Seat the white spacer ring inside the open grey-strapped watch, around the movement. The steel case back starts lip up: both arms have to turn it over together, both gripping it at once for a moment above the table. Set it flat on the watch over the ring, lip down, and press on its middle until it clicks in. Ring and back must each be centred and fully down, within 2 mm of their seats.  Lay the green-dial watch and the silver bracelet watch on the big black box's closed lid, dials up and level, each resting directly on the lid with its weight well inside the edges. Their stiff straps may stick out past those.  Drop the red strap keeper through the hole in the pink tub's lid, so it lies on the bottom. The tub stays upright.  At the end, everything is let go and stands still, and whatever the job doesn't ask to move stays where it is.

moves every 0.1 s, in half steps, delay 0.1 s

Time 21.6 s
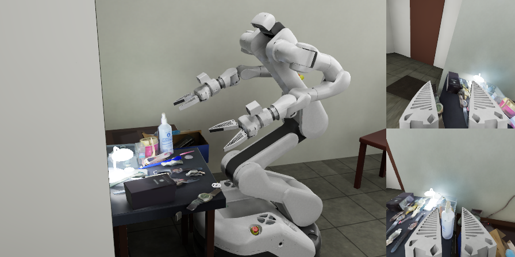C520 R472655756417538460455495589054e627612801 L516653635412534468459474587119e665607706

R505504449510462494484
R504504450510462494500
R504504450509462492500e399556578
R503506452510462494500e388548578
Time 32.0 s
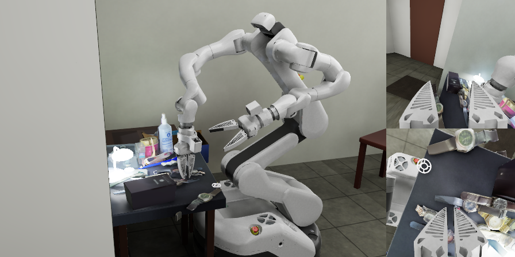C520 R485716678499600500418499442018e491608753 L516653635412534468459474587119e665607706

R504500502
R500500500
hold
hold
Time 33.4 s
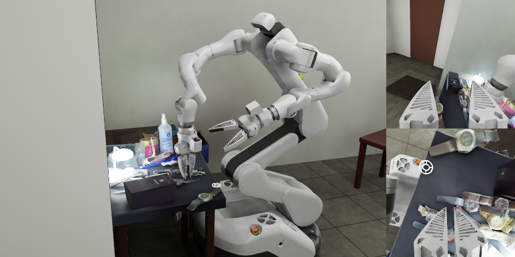C520 R485715678500600500417500444018e491608753 L516653635412534468459474587119e665607706

R483492487
R488494491
R488496491
R485496490
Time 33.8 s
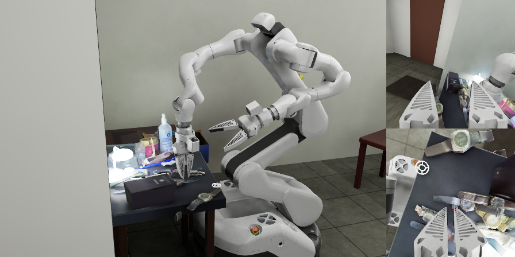C520 R483715676501600500417501444018e492607751 L516653635412534468459474587119e665607706

R483496491
R483496494
R485498495
R489498497
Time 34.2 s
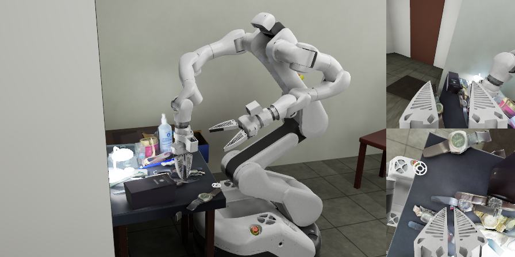C520 R482715675501600500417501445018e492607750 L516653635412534468459474587119e665607706

R492498498
R492498498
R492498498
R492498498
R493496499
R495498499
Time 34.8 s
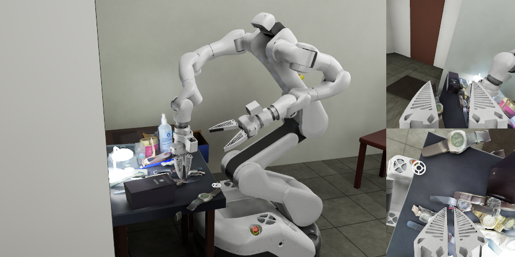C520 R481715675500600500417500444018e492607750 L516653635412534468459474587119e665607706

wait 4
R498504501
R497508499501502497500
R500510500
R505510501
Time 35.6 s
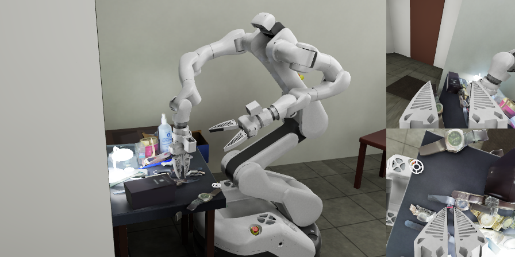C520 R479715675500600500417500444018e492607749 L516653635412534468459474587119e665607706

R510512501
R508510502
R508508502
R505506501
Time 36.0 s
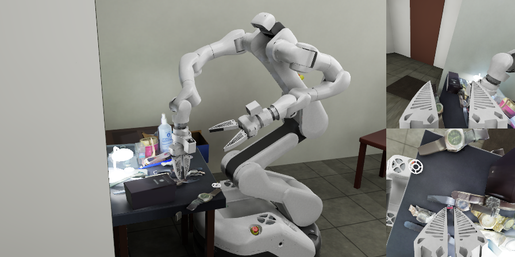C520 R480716675501600500417501445018e493607749 L516653635412534468459474587119e665607706

R505506501
R505506501
R504504502
hold
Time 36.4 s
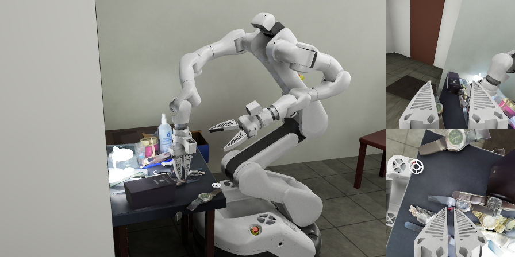C520 R480716675501600500417501445018e493608749 L516653635412534468459474587119e665607706

hold
hold
R501502502
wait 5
R500502500500500500495
R500502500500500500495
R503502501500500500494
R503500501500500500495
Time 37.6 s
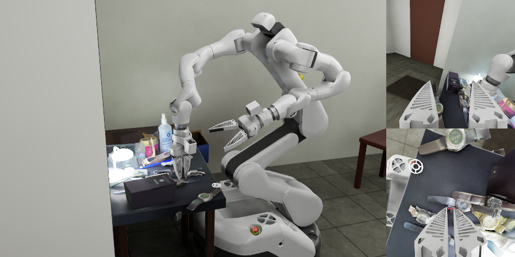C520 R480717675501600500417500444014e493608749 L516653635412534468459474587119e665607706

R503500501500500500495
R503502501500500500495
R503502501500500500507
hold
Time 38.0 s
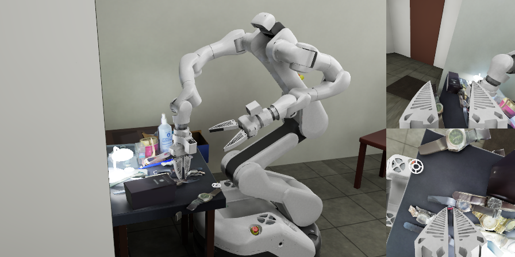C520 R480717675500600500417500444014e493608750 L516653635412534468459474587119e665607706

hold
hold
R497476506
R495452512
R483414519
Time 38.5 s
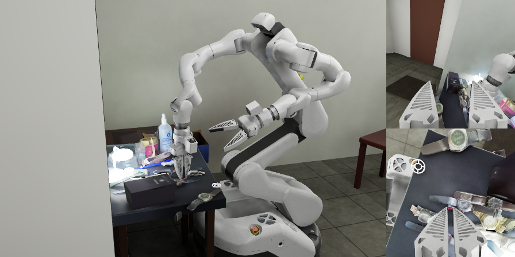C520 R481715676501600500418501443014e491606751 L516653635412534468459474587119e665607706

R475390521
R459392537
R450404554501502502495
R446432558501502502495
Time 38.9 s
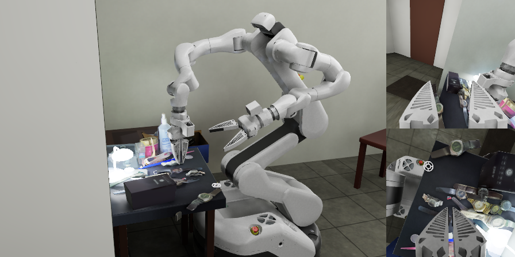C520 R477697683501600501418501443008e485596757 L516653635412534468459474587119e665607706

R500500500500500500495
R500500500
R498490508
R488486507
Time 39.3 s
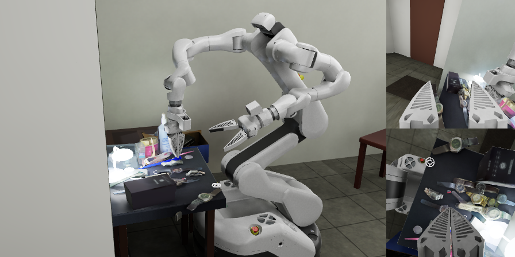C520 R474693687501600501418501443000e482592761 L516653635412534468459474587119e665607706

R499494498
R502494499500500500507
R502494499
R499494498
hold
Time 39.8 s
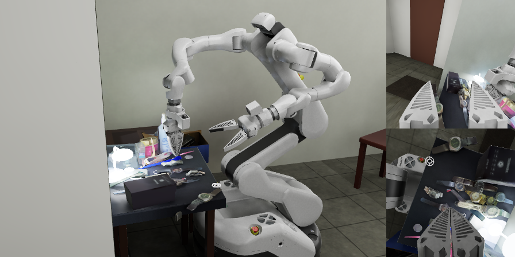C520 R473692687501600501418501443000e482591762 L516653635412534468459474587119e665607706

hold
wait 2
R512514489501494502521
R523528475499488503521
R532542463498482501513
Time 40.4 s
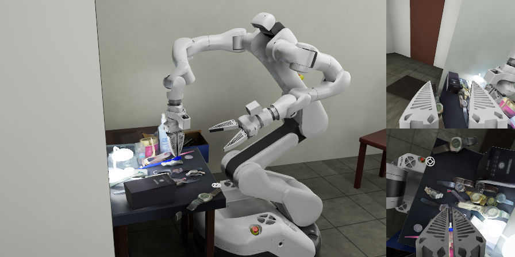C520 R474693686500600501419501442013e482592761 L516653635412534468459474587119e665607706

R537550460497480499500
R534546462498482501500
R523546475500488500500e514514476
R516544484500492500500e511514482
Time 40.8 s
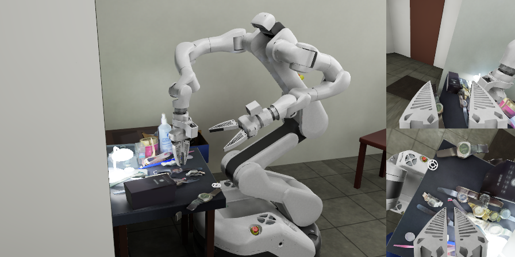C520 R480702679500600501426500433020e485596756 L516653635412534468459474587119e665607706

R511536487
R513532490497496499500
R509528492498494501500
R507520496
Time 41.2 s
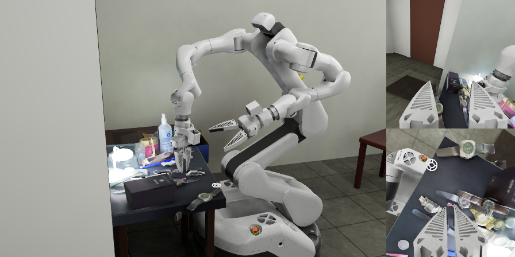C520 R481708677500600500428500431020e487598753 L516653635412534468459474587119e665607706

R504518495
R501518497
R501518497
R501516497
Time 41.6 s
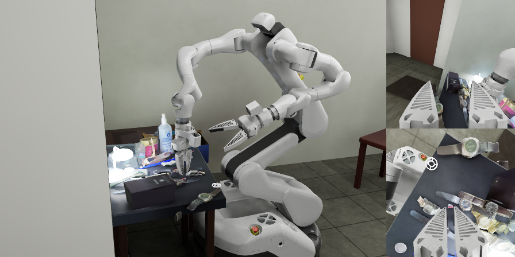C520 R482711677500600500429500430020e488600753 L516653635412534468459474587119e665607706

R502516496
R502516496
R502512499
R502508499
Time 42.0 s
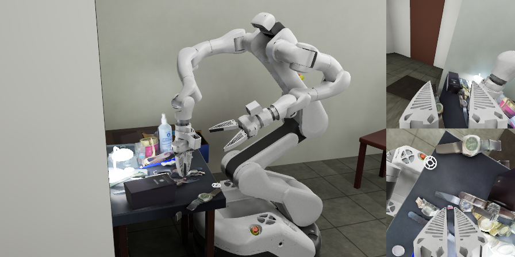C520 R482713677500600500429500430020e488601753 L516653635412534468459474587119e665607706

R501506497
R501504497
R502504499
R502504499
R502504499
hold
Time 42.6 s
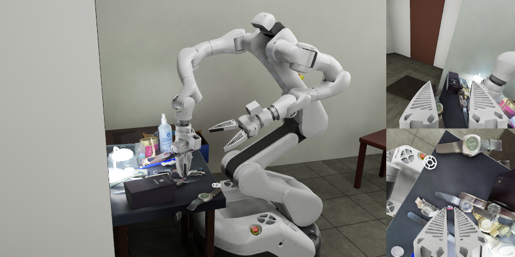C520 R482713677499600500429500430020e488602753 L516653635412534468459474587119e665607706

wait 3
R500508500
R500514500
R500514500
R501512497
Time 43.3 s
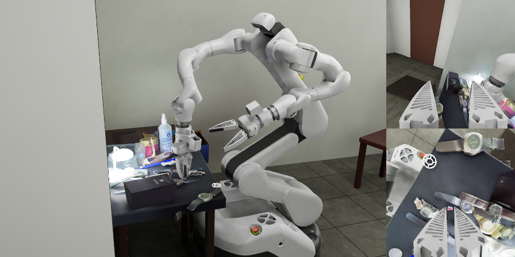C520 R482715677499600500429499429020e489603753 L516653635412534468459474587119e665607706

R502506499
R503504501
R505502501
R507500505
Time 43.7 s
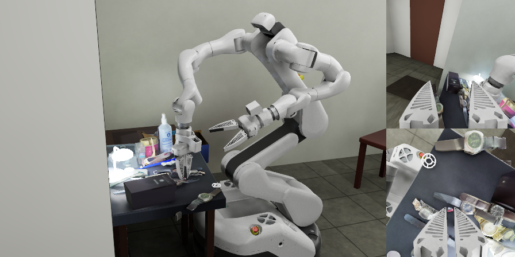C520 R482716676499600500429499429020e489604752 L516653635412534468459474587119e665607706

R508500507
R505500509
R503502505
R500502504
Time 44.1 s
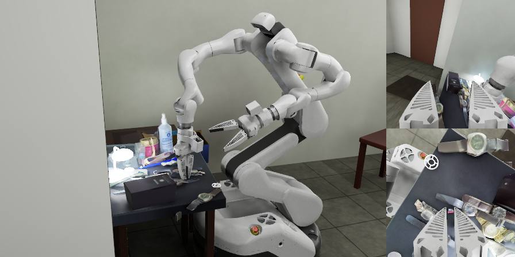C520 R484716677499600500430499429020e489604753 L516653635412534468459474587119e665607706

R499502503
R499502503
R499502503
hold
R498500504
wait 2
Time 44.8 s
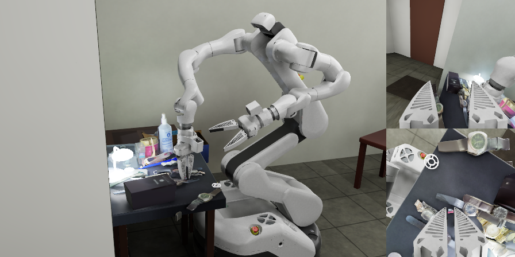C520 R484717677499600500429499429020e489604753 L516653635412534468459474587119e665607706

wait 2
R500500500499500498495
R500500500499500498495
R502500499500500500494
R502500496500500500494
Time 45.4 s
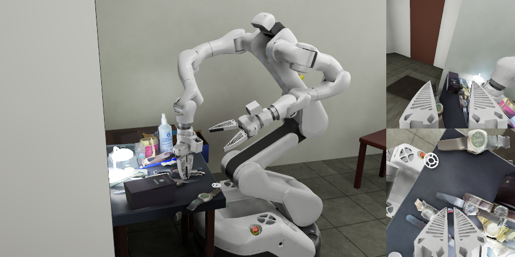C520 R484717678499600500429499430016e489604753 L516653635412534468459474587119e665607706

R502500499500500500495
R502500499500500500495
R502500499500500500507
hold
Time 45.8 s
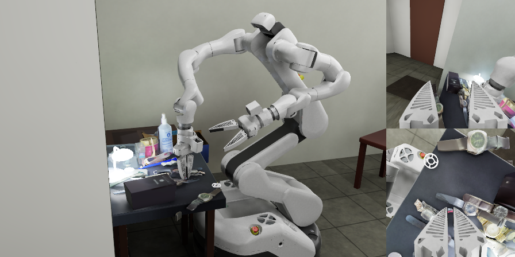C520 R484717678499600500429499430016e489604753 L516653635412534468459474587119e665607706

hold
hold
R497476506
R493450511500502500500
R477414516500506500500
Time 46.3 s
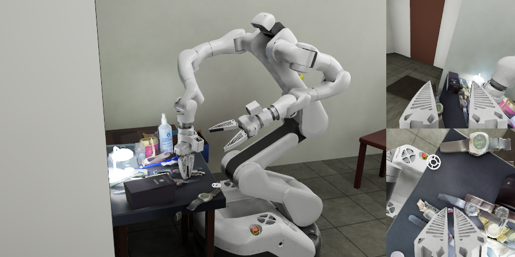C520 R485715679500600500429500429016e488602754 L516653635412534468459474587119e665607706

R471392521500506500500
R454394536499506503500
R442404552499506503500
R440434557499506503500
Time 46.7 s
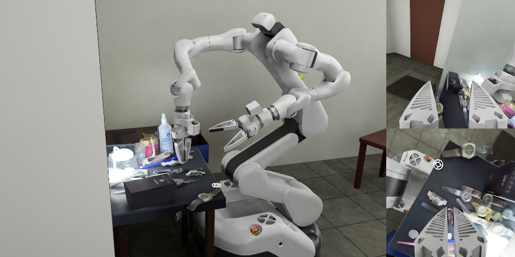C520 R480697685501600501427501432016e482592761 L516653635412534468459474587119e665607706

R442458552499506503500
R449470552
R467480535
R464486534498502501500
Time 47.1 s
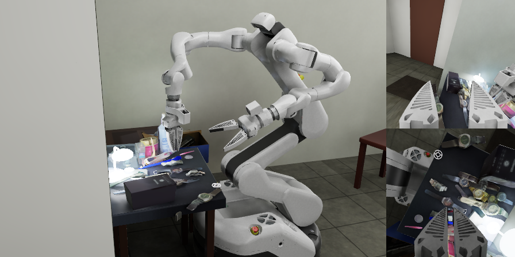C520 R471689695501600501424501435016e479585772 L516653635412534468459474587119e665607706

R456488548
R445486557501502502500e495468551
R461488533e498468529
R461484529497502502500
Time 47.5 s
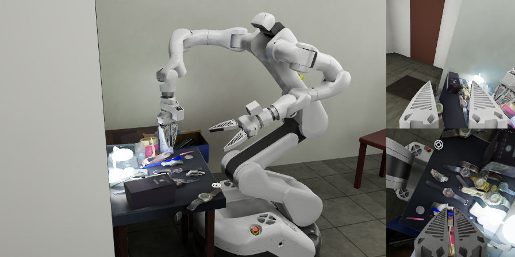C520 R464688705501600501423502436016e478582780 L516653635412534468459474587119e665607706

R454484545498504501500
R447486556
R460488534
R460488534499502503500
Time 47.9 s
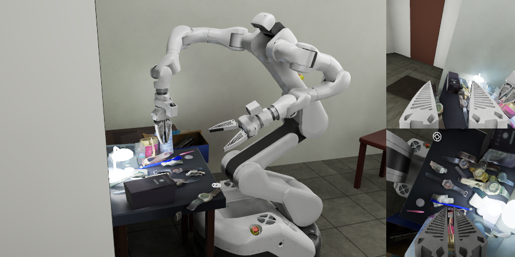C520 R457687713501600501422501438016e479579788 L516653635412534468459474587119e665607706

R453486547
R446486558498504501500e508474542
R461488536e505474525
R458484531
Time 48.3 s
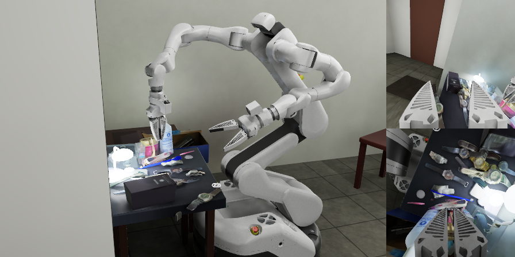C520 R450686723502600501421502439016e480576794 L516653635412534468459474587119e665607706

R455488546499502503500
R449490559
R463490537
R466492538500502500500
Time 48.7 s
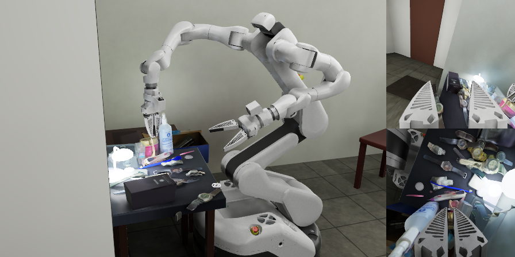C520 R443685731501600500420501441016e481575800 L516653635412534468459474587119e665607706

R462496547
R460496548
R469496538499502503500e506484515
R475496528e502480508
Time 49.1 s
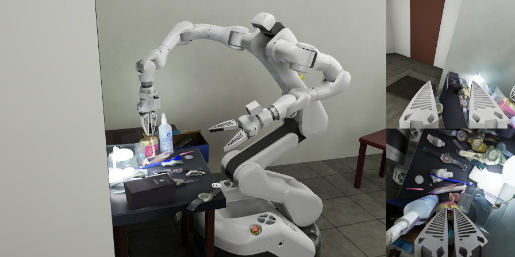C520 R437686740502600500419502442016e483575804 L516653635412534468459474587119e665607706

R474488515
R478490515
R484494516
R486494515
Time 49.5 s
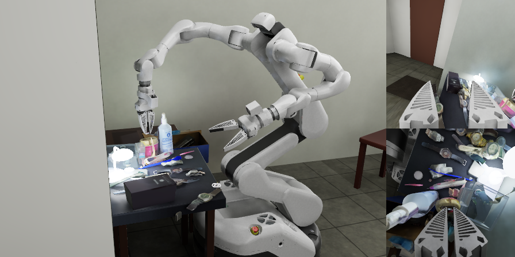C520 R434685743501600500418501442016e483573805 L516653635412534468459474587119e665607706

R487496514501500502500
R487496514e499484498
R486494515e498482497
R481488504
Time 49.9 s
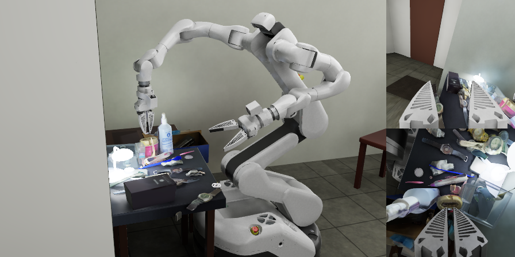C520 R433686747501600501418501443016e484572806 L516653635412534468459474587119e665607706

R488492502
R494494501
R496494500
R495494499
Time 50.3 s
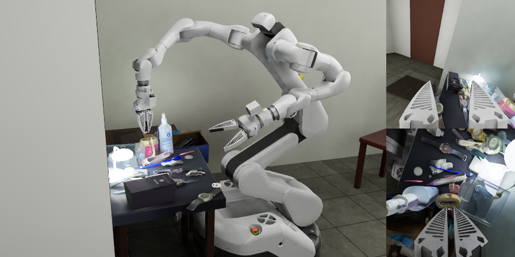C520 R431686747501600500418501443016e484571806 L516653635412534468459474587119e665607706

R496494500
R496496500
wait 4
R504514495500504500500
R508524491
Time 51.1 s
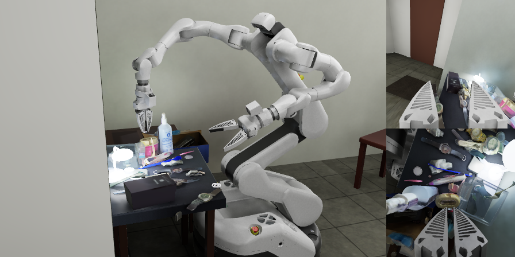C520 R430685747500600500418500443016e484571806 L516653635412534468459474587119e665607706

R515528489501506497500
R514520492
R508518493
R506518494
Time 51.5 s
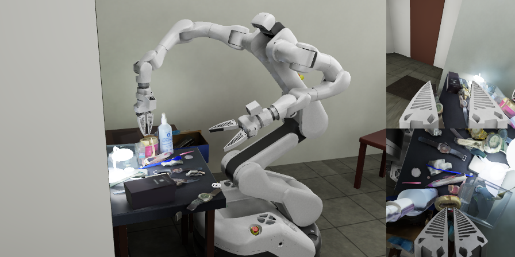C520 R432689746501600500417501444016e483572805 L516653635412534468459474587119e665607706

R507518496
R505516497
R505516497
R504516495500504500500
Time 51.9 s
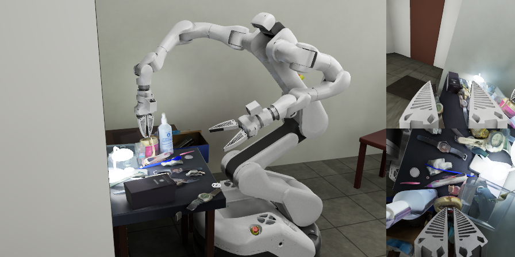C520 R432691745501600500417501444016e483573804 L516653635412534468459474587119e665607706

R504514495e498498492
R505510497e498496492
hold
hold
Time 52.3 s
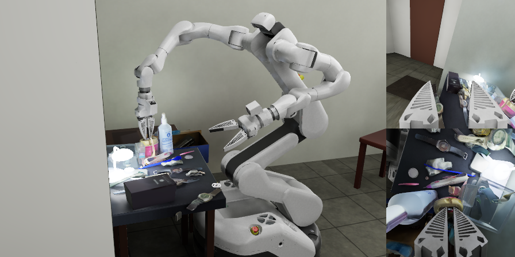C520 R433694745501600500416501446016e482574803 L516653635412534468459474587119e665607706

hold
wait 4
R500500500500500500514
R500500500500500500514
R500500500500500500509
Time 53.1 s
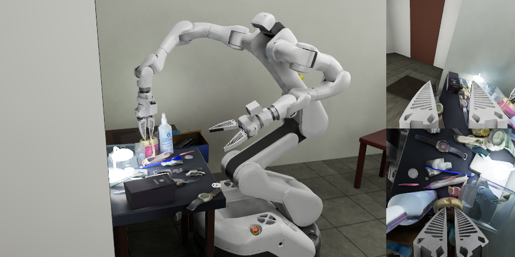C520 R433694744501600500416501446024e482573803 L516653635412534468459474587119e665607706

hold
hold
hold
hold
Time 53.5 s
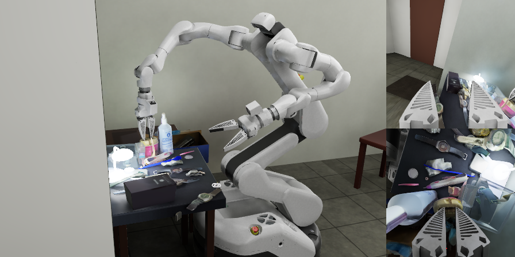C520 R433694744501600500416501446029e482573803 L516653635412534468459474587119e665607706

hold
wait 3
R501494493500500500518 L498504501496508498460
R503486485500500500518 L497508499492514493460
R504476475500502500509 L492512502486524492474e525514414
